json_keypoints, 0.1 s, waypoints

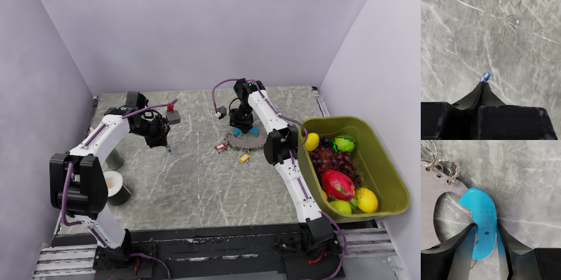R 505 -156 15, 1 22 -98, 100 -5 0, 28. L 369 174 139, 23 -59 -77, -93 -37 1, 2. Camera -141 19 881, 57 -2 -82, -6 -100 -2
{"right": {"points": [504.5, -182.9, 132.3, 481.6, -155.4, 15.3, 529.3, -157.6, 15.2]}, "left": {"points": [341.7, 245.3, 231.7, 358.7, 170.0, 139.2, 379.0, 178.1, 138.9]}}

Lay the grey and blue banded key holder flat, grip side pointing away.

{"right": {"points": [501.2, -174.8, 130.9, 488.7, -145.7, 14.8, 508.7, -146.3, 14.2]}, "left": {"points": [341.6, 245.2, 231.2, 359.4, 169.9, 139.0, 378.0, 177.4, 138.6]}}
